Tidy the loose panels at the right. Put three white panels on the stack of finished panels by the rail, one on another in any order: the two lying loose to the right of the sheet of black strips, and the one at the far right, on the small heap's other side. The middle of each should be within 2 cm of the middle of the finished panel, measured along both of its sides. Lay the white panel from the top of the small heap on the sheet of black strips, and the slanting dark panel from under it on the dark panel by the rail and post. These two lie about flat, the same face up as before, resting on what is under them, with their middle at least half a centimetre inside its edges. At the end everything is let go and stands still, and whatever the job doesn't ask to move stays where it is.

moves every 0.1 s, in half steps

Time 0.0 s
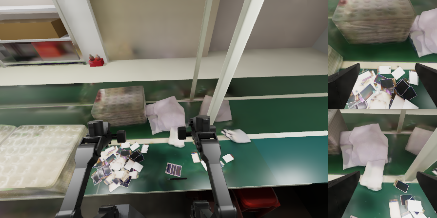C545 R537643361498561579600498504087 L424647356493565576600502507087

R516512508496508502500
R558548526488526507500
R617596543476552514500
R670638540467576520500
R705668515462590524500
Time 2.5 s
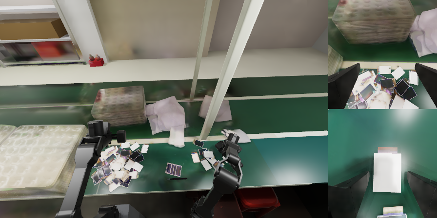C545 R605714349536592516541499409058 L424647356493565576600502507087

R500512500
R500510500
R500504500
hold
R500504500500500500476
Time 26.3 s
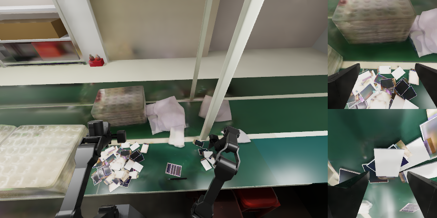C545 R574709355463593502496500400058 L424647356493565576600502507087

hold
hold
hold
R497510499498500501500
R496520500496500502500
R496516500
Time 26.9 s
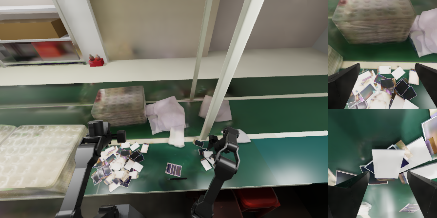C545 R573711355462593500496499400058 L424647356493565576600502507087

R498512501
R500514500
R500512500
R500510500
R500506500
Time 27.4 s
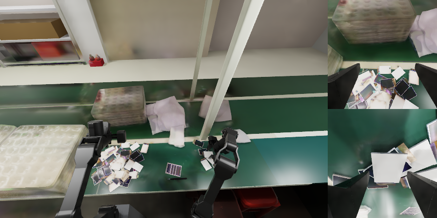C545 R573713355462593500496498400058 L424647356493565576600502507087

hold
R499500498500500500476
R500500500500500500476
R500500500500500500488
R500500500500500500495
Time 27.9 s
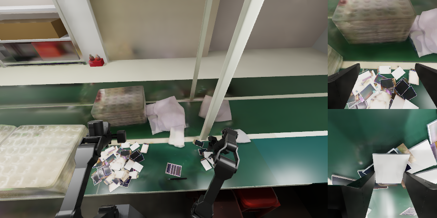C545 R573714355462593500496498400039 L424647356493565576600502507087

R500500500500500500495
R500500500500500500495
R500488500500500500505
R500476500
R501472502
R500472500
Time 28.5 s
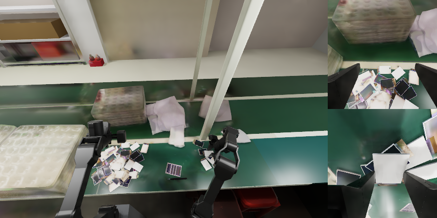C545 R573710355462593500496499400039 L424647356493565576600502507087

R500472500
R500472500
R500484500
R500496500
hold
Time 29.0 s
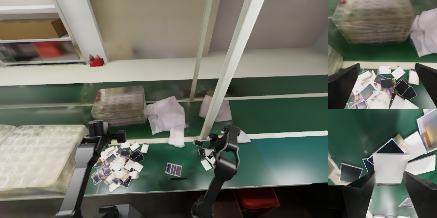C545 R573706355462593500496498400039 L424647356493565576600502507087

hold
R481494495499502498500
R436482481498504496500
R402478467498506496500
R415484466500506496500
R460494482
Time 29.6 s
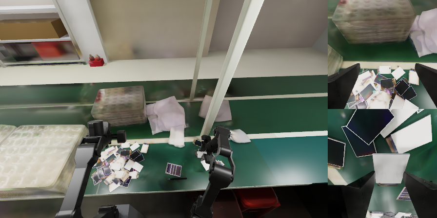C545 R558702350465594500492497400039 L424647356493565576600502507087

R492498497
hold
hold
hold
R493500499
R474502500500502500500
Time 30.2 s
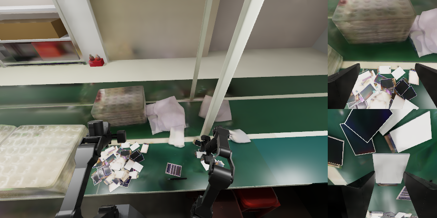C545 R556702349466594501492498400039 L424647356493565576600502507087

R446506496500504500500
R423510493501508497500
R407512484501510497500
R397516475502510499500
R392518464501510502500
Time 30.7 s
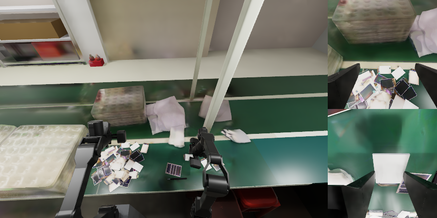C545 R535705345468595504485499401039 L424647356493565576600502507087

R396520456502510504500
R406520450502512506500
R420520447502510506500
R435518451500508506500
R452514461500506504500
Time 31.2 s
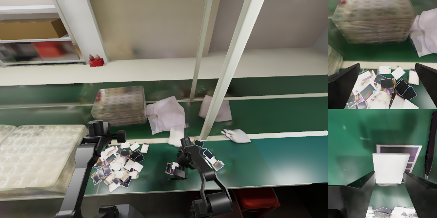C545 R515709333465593507477499403039 L424647356493565576600502507087

R472508475
R489504489
hold
hold
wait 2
R502508499
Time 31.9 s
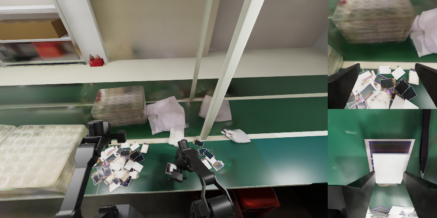C545 R513710331465593508476499403039 L424647356493565576600502507087

R503514501
R503516501
R503516501
R500516500
R499510498
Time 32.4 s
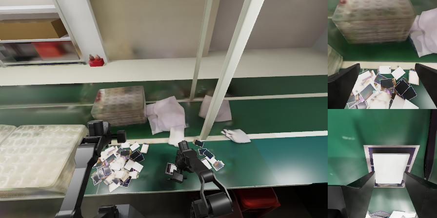C545 R513714331465593508476499403039 L424647356493565576600502507087

R499506498
R500504500
R500502500501498502520
R502502499501498502520
R501502497500500500512
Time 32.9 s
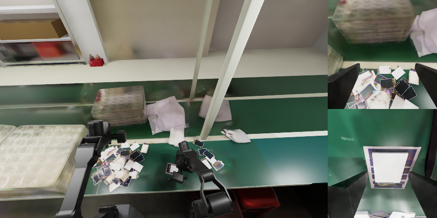C545 R513714331464593508477500403060 L424647356493565576600502507087

hold
hold
hold
hold
R500488500
R500476500
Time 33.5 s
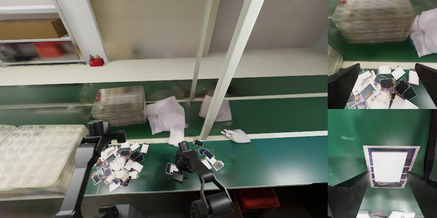C545 R513713331464593508477500403058 L424647356493565576600502507087

R498470501
R500470500
R500482500
R500492500
hold
